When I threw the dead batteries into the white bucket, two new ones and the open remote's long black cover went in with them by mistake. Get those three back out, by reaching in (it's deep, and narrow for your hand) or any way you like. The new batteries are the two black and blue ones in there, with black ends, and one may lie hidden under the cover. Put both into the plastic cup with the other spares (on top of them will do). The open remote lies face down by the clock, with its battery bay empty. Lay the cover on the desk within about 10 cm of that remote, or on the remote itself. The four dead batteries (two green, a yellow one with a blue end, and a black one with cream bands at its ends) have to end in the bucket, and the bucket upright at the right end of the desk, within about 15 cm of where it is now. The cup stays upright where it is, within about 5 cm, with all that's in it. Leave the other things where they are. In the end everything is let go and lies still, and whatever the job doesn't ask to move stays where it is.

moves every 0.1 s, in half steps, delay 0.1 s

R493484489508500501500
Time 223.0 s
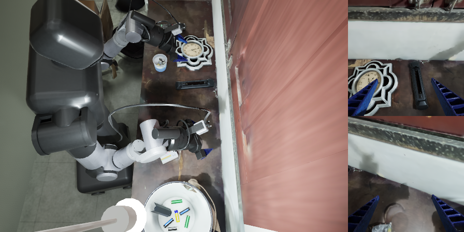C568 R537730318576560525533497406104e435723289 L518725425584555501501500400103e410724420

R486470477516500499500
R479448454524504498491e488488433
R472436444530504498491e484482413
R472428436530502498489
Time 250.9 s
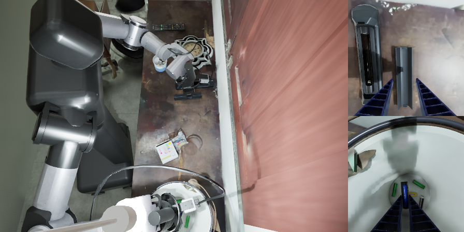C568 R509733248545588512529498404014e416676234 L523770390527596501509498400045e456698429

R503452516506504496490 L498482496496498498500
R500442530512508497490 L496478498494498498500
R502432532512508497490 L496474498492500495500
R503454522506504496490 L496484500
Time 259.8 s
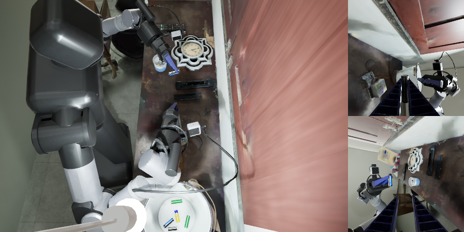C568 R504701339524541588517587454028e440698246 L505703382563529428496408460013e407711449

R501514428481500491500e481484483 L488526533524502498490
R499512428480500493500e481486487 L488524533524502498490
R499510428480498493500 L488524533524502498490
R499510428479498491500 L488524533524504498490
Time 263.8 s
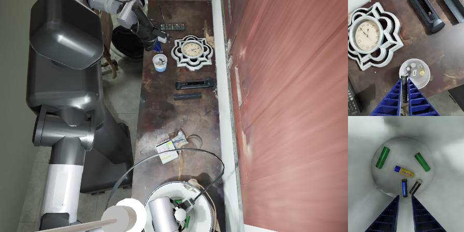C568 R497757236510600499560493420025e433665230 L483749444544590498458518411013e395685469

R498514498 L495508512504500502490
R498512498502498500500 L495508512
R498512498 L495506510504500502490
R498512498 L495506512
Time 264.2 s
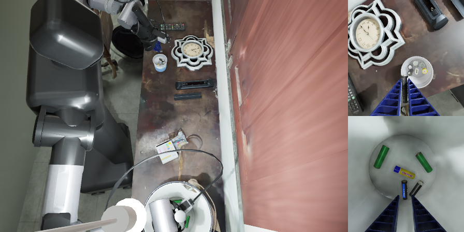C568 R497760235510600500561494421025e433666231 L483751446543590499458520412013e395685469

R498512498 L495506510504502502490
R498506498 L497506508
L498504504
L500502504
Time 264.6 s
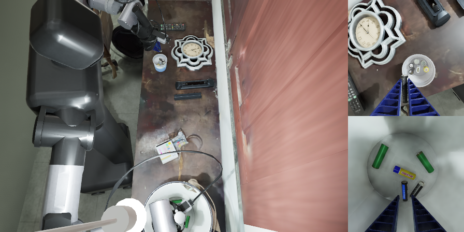C568 R497761235510600500561494421025e433667231 L482751446542591500457521412013e395685469

L500500504
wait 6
R500510500 L509512493
R500518500 L517524483
R498522502 L520532477
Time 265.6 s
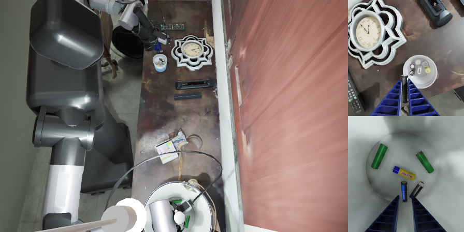C568 R497762235510599500561494421025e433668231 L484753446542591501457521412013e396686469

R500520502 L517532481
R500512500502498502500 L509522489
R500512500 L504520494
R500514500 L504522496
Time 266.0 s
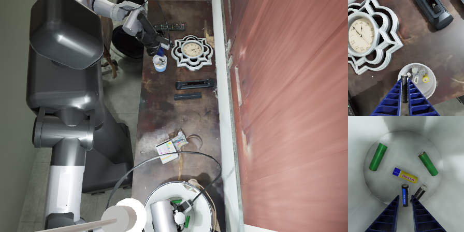C568 R497766235509600501562495421025e433670232 L487759443542591501457521412013e399691466

R498512500 L500518496
R500508500 L500514496
R500510500 L500516498
R498510500 L500516498
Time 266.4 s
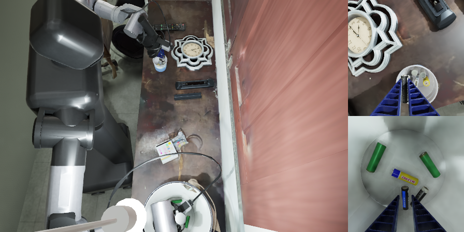C568 R497768235509600501562495421025e434671232 L487762443542591501457521412013e399693465

R498506500 L498510498
R500506500 L498510498
R500508500 L500512498
R498508500 L498514498
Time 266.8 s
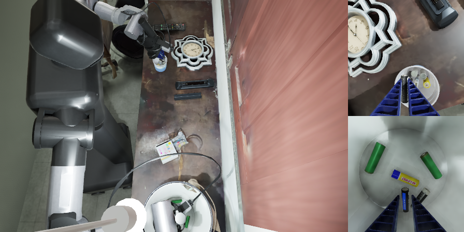C568 R497769235509600501561495421025e434672232 L487764443542591501457521412013e399694465

R500506500 L500510498
R500504500500500500475 L498506498500500500514
R498506500500500500475 L500504498500500500506
R496502498500500500487 L500502496
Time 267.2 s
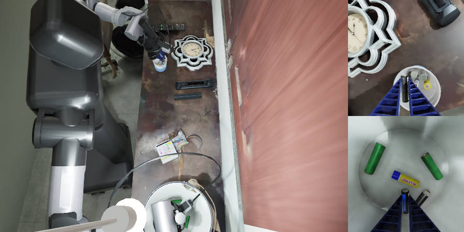C568 R497770235509600501562495421013e434673232 L487765443542591501457521412021e399694464

R496500500500502500487
R496502500500502500487
hold
hold
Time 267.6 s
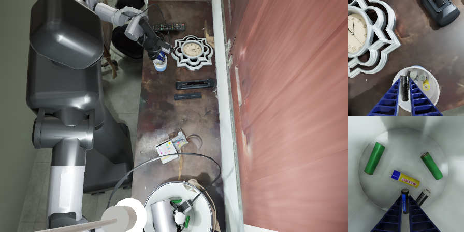C568 R497770235510600501561494421013e433671232 L487765443542591501457521412019e399694464

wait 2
R498478500 L498492500
R498454500 L498486500
R506434500500502500490 L498482500
R508430505500504500490 L496484500
R512432505498506500490 L498484502
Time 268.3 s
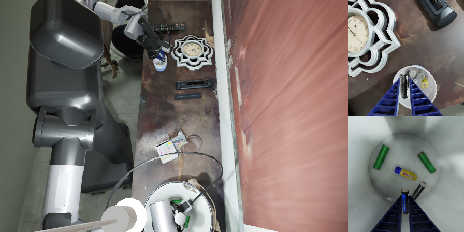C568 R497760236509600501560495420013e433666231 L487763443542591501457521412019e399693465

R512432507500506498490 L498486502
R511430509502506494490 L498484500
R511430509503508492490e484490499 L498484500
R509452509500504496490e492498499 L498490502
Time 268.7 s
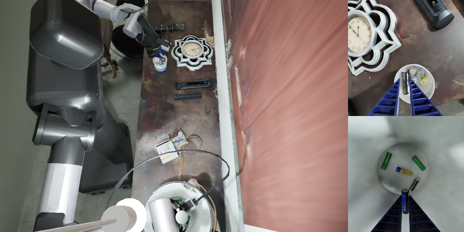C568 R499746237512599501555495417013e431661230 L486760443542591501457521412019e399692466

R507452513503504492490 L498488498496498500500
R509438517505508488490 L499482492494498500500
R509428517507508486490 L501478492494498498500
R507452513505504490490 L500486496
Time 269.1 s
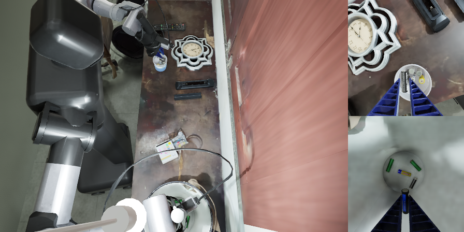C568 R501732241519598504551493414013e427661230 L486756441543590498458518411019e399691467

R507454517507506488490 L500486496496500500500
R506444528511508485490 L501480492494498500500
R510434533511508481490 L501476492494498500500
R505456520507504486490 L500484494
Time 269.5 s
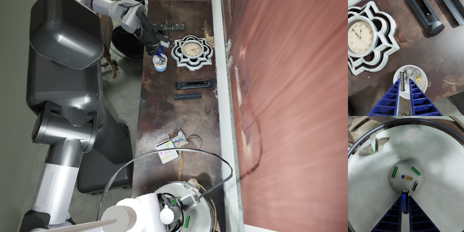C568 R502723245528596508546494411013e423663230 L486754440543590495459514410019e398690467

R506462530511504489490 L503484492494498498500
R507458547519508489490 L503480486490498497500
R509458545519506487490 L503482488492498499500
R509466549519504489490 L503480484488496499500
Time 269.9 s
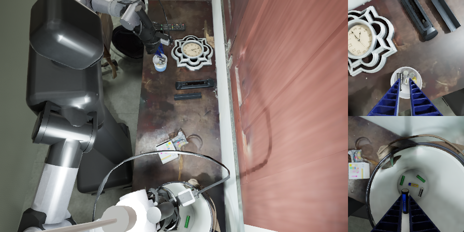C568 R504713253538591518541501409013e420667231 L486750437543590490461509409019e398689468

R510468559523504490490 L505476478484496499500
R512472565527504490490 L506476476484496499500
R512478567527504492490 L508474474482494499500
R509484571526502494490 L508472474480494499500
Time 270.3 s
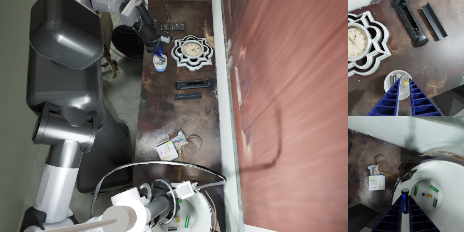C568 R505708264544584530538513408013e419670232 L487746433544588482463499407019e398689468

R507490573528500496490 L510472475480494499500
R507492571528500498490 L508474474480494499500
R509494571526500500490 L508472472480494499500
R507494573526498502490 L508472472480494501505e507516492
